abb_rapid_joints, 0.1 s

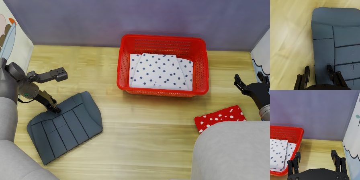R joints -22 9 4 -120 9 24 7, 462 -231 218, 95 14 -27, 14 -99 -2, 72. L joints -61 52 91 -37 -33 9 -68, 435 460 28, 2 -32 -95, -83 -54 17, 43. Camera 28 147 980, 45 0 -89, 0 -100 0
T_ROB_R: MoveAbsJ [-22.5,9.1,3.7,-120.2,9.3,24.3,7.2], vmax, fine, tool0;
T_ROB_R: g_MoveTo 72.4;
T_ROB_L: MoveAbsJ [-61.2,52.3,91.1,-36.8,-32.6,8.8,-67.9], vmax, fine, tool0;
T_ROB_L: g_MoveTo 42.6;

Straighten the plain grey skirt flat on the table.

T_ROB_L: MoveAbsJ [-60.5,51.3,91.2,-35.3,-32.6,8.2,-67.6], vmax, fine, tool0;
T_ROB_L: g_MoveTo 41.8;
